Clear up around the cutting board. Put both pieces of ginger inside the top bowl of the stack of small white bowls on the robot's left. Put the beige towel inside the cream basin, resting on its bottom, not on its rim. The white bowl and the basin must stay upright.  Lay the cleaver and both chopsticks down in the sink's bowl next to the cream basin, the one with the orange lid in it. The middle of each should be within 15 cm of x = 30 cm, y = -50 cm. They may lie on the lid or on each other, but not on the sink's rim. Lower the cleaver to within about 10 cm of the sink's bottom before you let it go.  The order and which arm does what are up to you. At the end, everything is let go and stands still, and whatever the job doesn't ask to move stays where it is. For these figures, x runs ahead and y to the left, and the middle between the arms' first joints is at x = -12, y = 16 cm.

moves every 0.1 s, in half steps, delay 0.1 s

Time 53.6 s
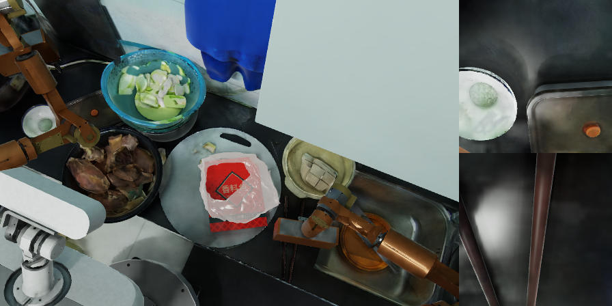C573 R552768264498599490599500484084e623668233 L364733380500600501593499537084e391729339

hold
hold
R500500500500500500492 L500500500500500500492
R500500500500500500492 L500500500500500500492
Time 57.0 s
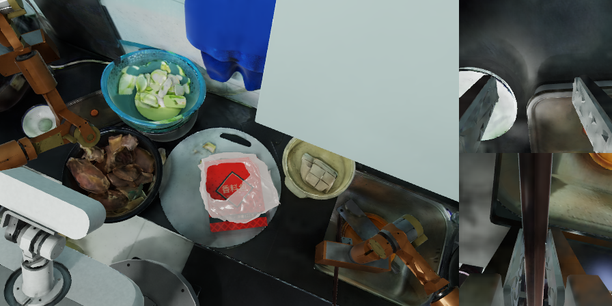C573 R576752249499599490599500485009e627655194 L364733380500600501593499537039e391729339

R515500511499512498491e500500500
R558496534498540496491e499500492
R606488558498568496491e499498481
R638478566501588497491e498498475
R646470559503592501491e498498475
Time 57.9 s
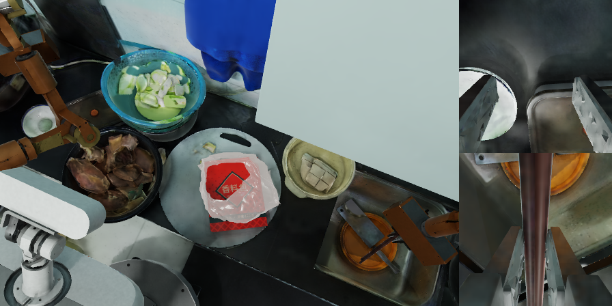C573 R613745266492599494555500416009e627655188 L364733380500600501593499537039e391729339

hold
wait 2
R494510502e501500508
R484536513499498507491e504502526
R470572521496498512491e506504552
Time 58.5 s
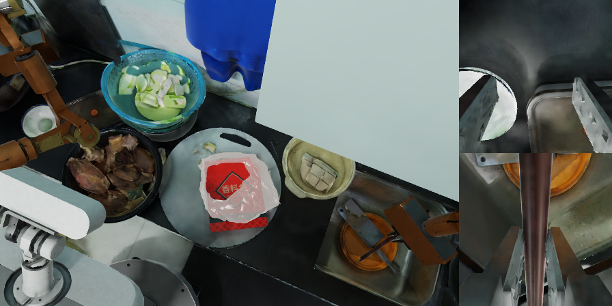C573 R612747267490599495554501416009e627655190 L364733380500600501593499537039e391729339

R460604528497498514491e506508571
R458628524497500514491e504512587
R467642520498502510491e500516600
R482650510497502503491e494520606
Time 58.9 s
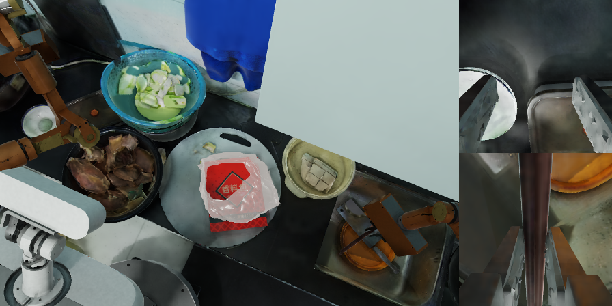C573 R605770272480598494554505416009e627657205 L364733380500600501593499537039e391729339

R500648500497502497491e488526607
R517638495499502492491e484530602
R529620492502500488491e481530590
R536596494503498486491e480528578
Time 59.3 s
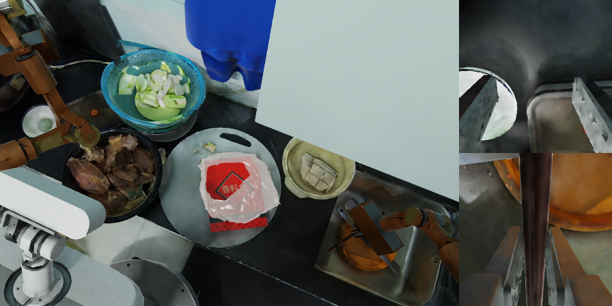C573 R605797273482598493552504415009e625661224 L364733380500600501593499537039e391729339

R533568497503496486491e483522559
R522540500501496491491e489514535
R508516499e495506513
hold
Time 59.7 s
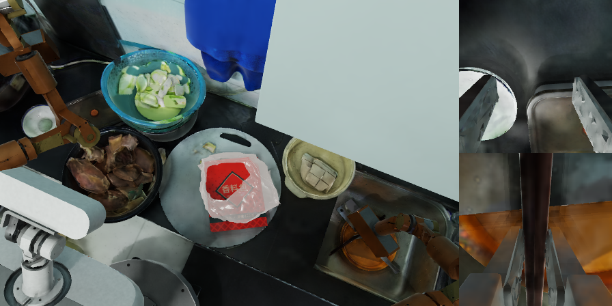C573 R612812272491599494554500416009e622666236 L364733380500600501593499537039e391729339

hold
hold
hold
R500498500500500500521
R500496500500500500521
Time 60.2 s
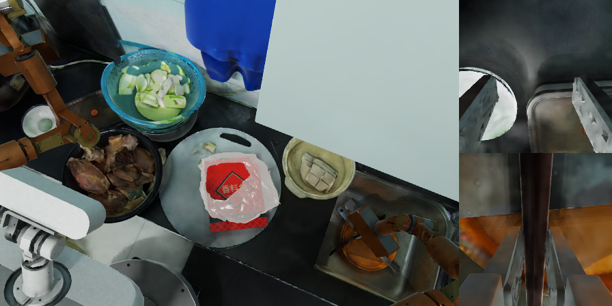C573 R612813272491599494554500416014e622666236 L364733380500600501593499537039e391729339

R500470500500500500510
R500446500
R501422502
R503408501
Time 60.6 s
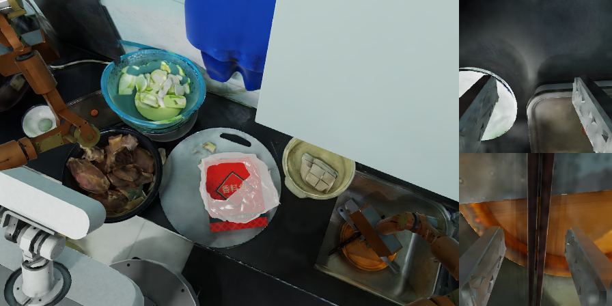C573 R611805272491599494554500416030e623661233 L364733380500600501593499537039e391729339

R503400503
R502396504
R501396502
R502396504
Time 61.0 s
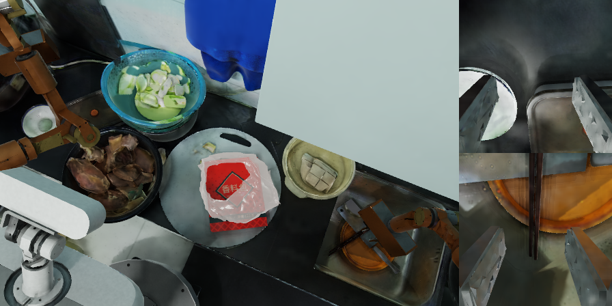C573 R612784271491599494554500416030e625649220 L364733380500600501593499537039e391729339

R502396504
R502396504
R501400502
R501406502
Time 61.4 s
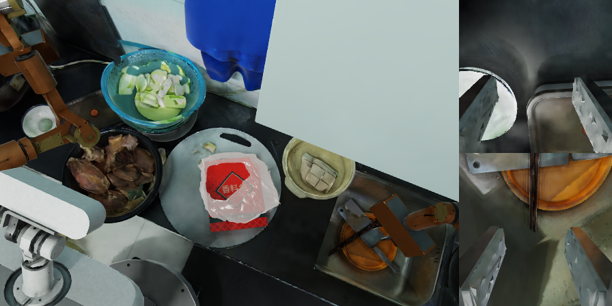C573 R612762271491599494555500416030e626645206 L364733380500600501593499537039e391729339

R501424502
R501440502
R501468502
R499490503
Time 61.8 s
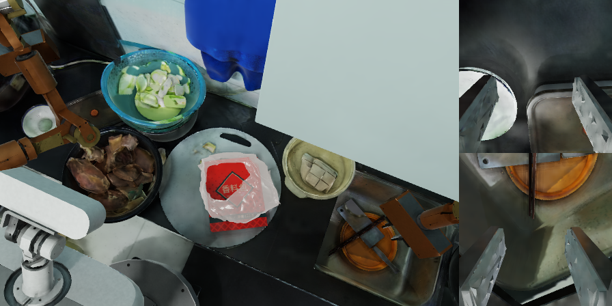C573 R613748270491599494555500416030e626645197 L364733380500600501593499537039e391729339

hold
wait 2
L502496504502502499500e499500503
L506486515508504499500e496498506
L510472528518510497500e490494513
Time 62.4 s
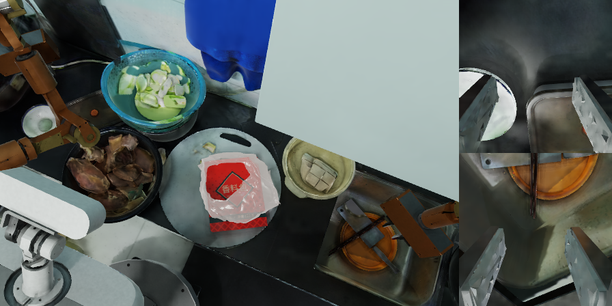C573 R612747270491599494555500416030e626646196 L364733381501600502593499536039e391728340

L516456539524516496500e486492519
L523442545532520498500e482488525
L530430546536526498500e479486528
L537420543539532499500e474484532
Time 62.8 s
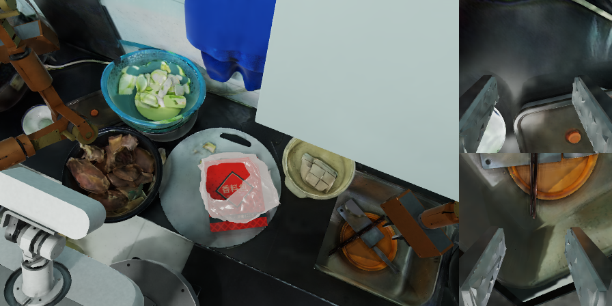C573 R612747270491599494554500416030e626646196 L369723389505598521597491522039e388727344

L544412538541534500500e473482535
L553410528540538503500e472480536
L558414515538542508500e472478536
L561420501537544511500e471478534
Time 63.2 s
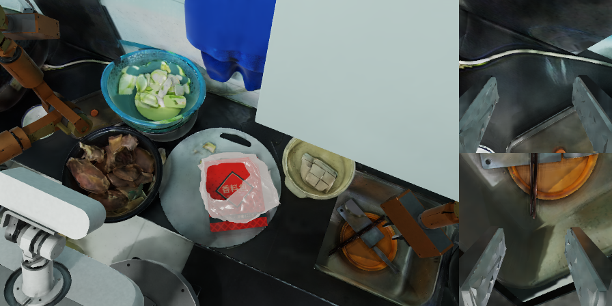C573 R612747270491599494554500416030e626646196 L379704396513588546599489492039e383723351

L564430488533544512500e472478531
L562444478528542516500e473478529
L558460472525540518500e476480525
L550472468520536518500e477482523
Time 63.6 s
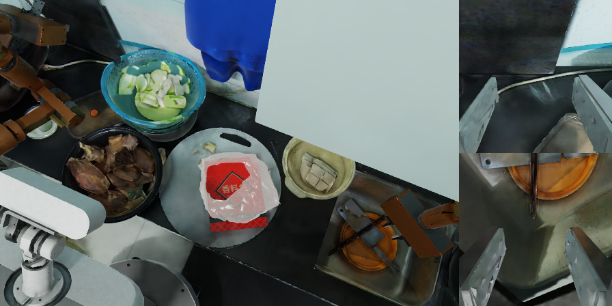C573 R612747270491599494554500416030e626646196 L393691393523577560591504460039e377718357

L541482468516532517500e480484519
L532490472511526517500e485486515
L523498477508518514500e489490511
L514500486505510507500e492496506
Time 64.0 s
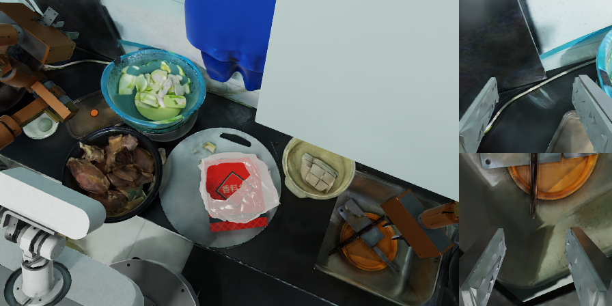C573 R612747270491599494554500416030e626646196 L401688387527573562579520442039e373715361

L504500494e496498502
hold
hold
hold
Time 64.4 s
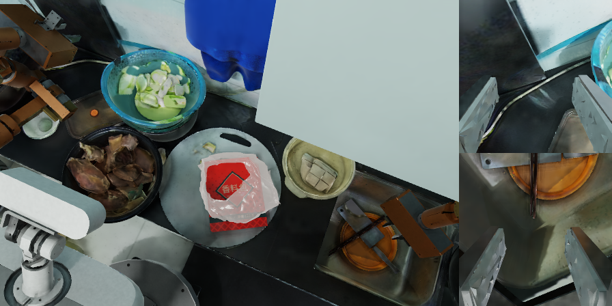C573 R612747270491599494554500416030e626646196 L402688385527573563577522440039e373715361

hold
L506498500501502502500e501498502
L523492497502508504500e505490502
L546484492505516507500e513480505
L569478484506524510500e520472507
L588474477508530514500e525462509
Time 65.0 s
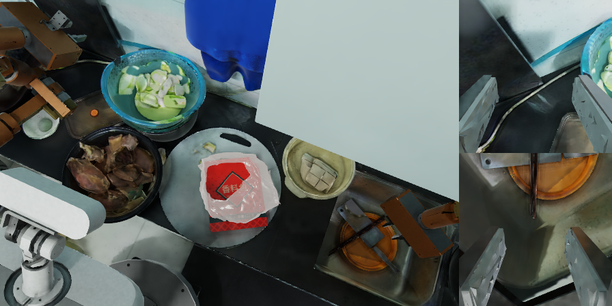C573 R612747270491599494554500416030e626646196 L409685384530572562571527435039e374712362

L603474466507536517500e530452509
L613476455506540519500e534444508
L621480443507542521500e537436506
L623488431504544524500e539428505
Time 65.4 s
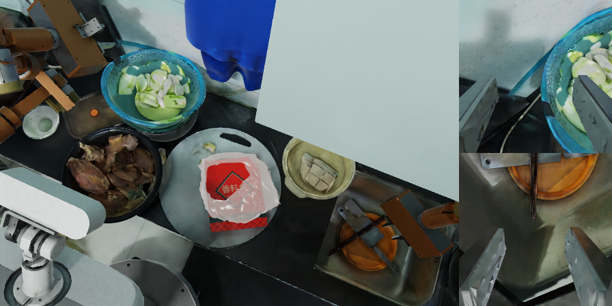C573 R612747270491599494554500416030e626646196 L428681377536573558551536422039e379703364

L617498421501544528500e540422503
L609508413500542530500e539416499
L597518410498538531500e538412497
L583526409493534531500e536410492
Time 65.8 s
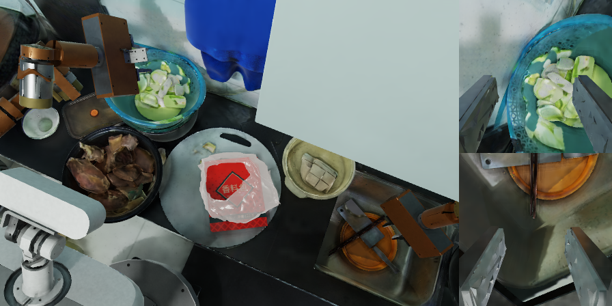C573 R612747270491599494554500416030e626646196 L456681358537582545510544411039e389685364

L567532411490528532500e534408488
L552536416488522533500e534406482
L539534423484516530500e530408479
L532530430483508527500e527410476
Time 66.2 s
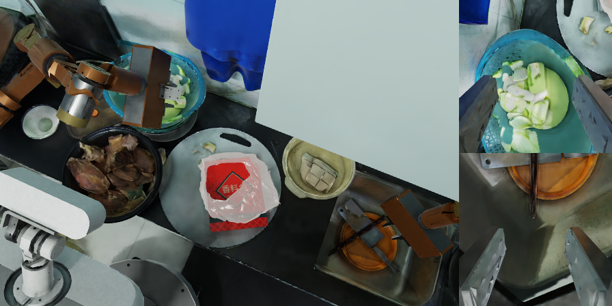C573 R612747270491599494554500416030e626646196 L469689340523592531483535408039e396666361

L525526440484502524500e523412473
L520520448483496522500e520416470
L518512456481492517500e517422469
L519506462483488511500e513428469
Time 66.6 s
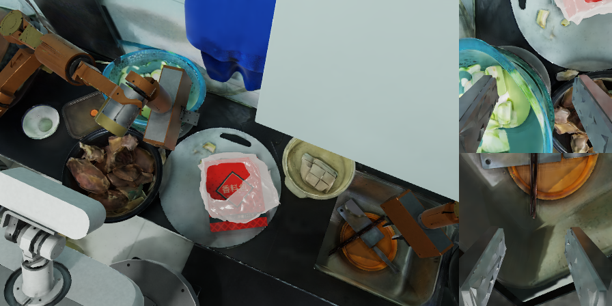C573 R612747270491599494554500416030e626646196 L474695327507598517478518404039e400648355

L520500470484486509500e510432468
L522494476487484505500e508440468
L523490482488484503500e507450471
L522490486489486500500e505458476
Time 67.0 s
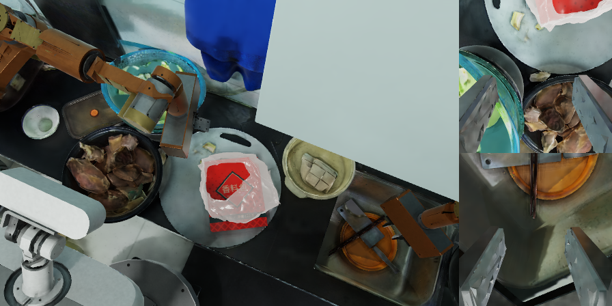C573 R612747270491599494554500416030e626646196 L478695321500600506487506401039e402635349

L520488492493488499500e503466481
L515490494495492498500e503476486
L509494496496496500500e501486491
L504498498e500494496
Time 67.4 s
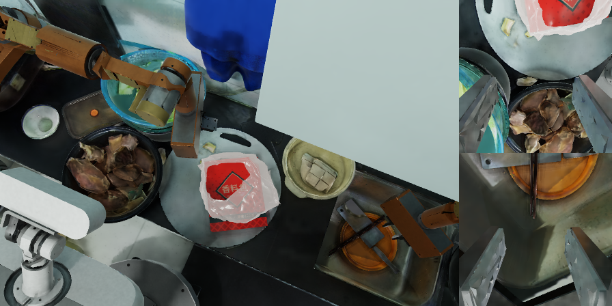C573 R612747270491599494554500416030e626646196 L482693319500600501494501400039e403629346

hold
hold
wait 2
L503512503500502500500e499504503
L512546514499508498500e504516505
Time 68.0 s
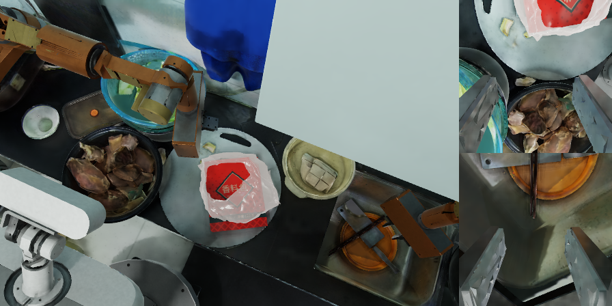C573 R612747270491599494554500416030e626646196 L482693319500600500494500400038e404629345

L520590528499518498500e508532510
L522628538498526501500e515548509
L519650546498530501500e516558508
L512662549500532500500e515562509
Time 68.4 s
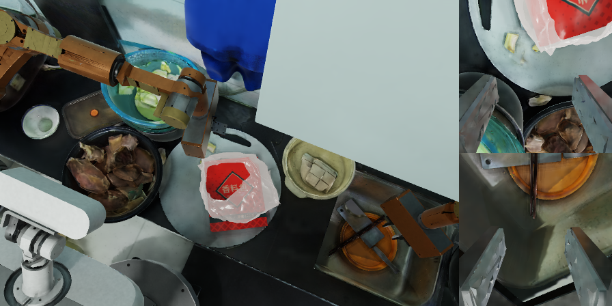C573 R612747270491599494554500416030e626646196 L487714325501600499478500402038e406635346

L503660549501532502500e514562507
L494642544501528502500e511558506
L490612534502522499500e507544506
L493568520502514499500e503526503
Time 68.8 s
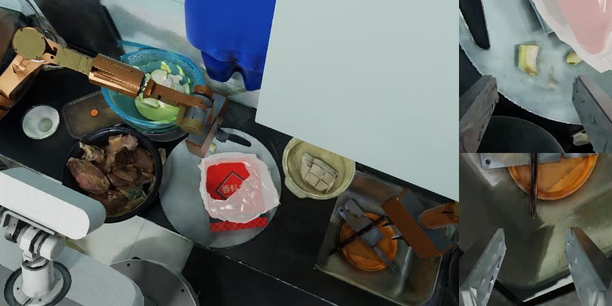C573 R612747270491599494554500416030e626646196 L488745335500600500457500410038e408647348

L498526510e503512501
L500506500
hold
hold
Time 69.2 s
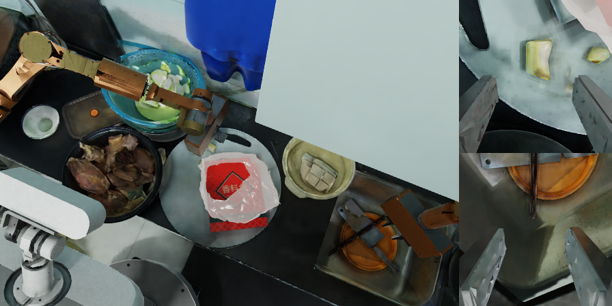C573 R612747270491599494554500416030e626646196 L487751337500600501454501411038e409651348

hold
L498530501e504518500
L495586498e508550499
L492598497e510558498
L494552496e506532498
L497512499
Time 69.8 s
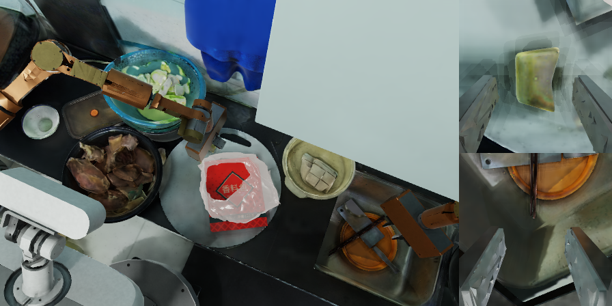C573 R612747270491599494554500416030e626646196 L486765337500600500453500412038e410658348

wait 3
L500502500
L500504500
L500506500
L500506500
hold
L500502500
L500504500
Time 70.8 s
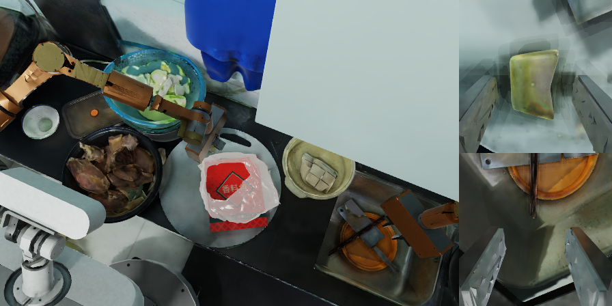C573 R612747270491599494554500416030e626646196 L486766337500600500453501412038e410659348

L500504500
L500506500
hold
L500504500
L500504500
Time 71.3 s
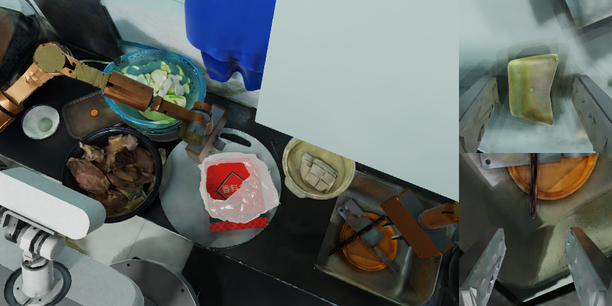C573 R612747270491599494554500416030e626646196 L486767336501600500453500412038e410660348

L500504500
L500506500
L500506500
L500506500
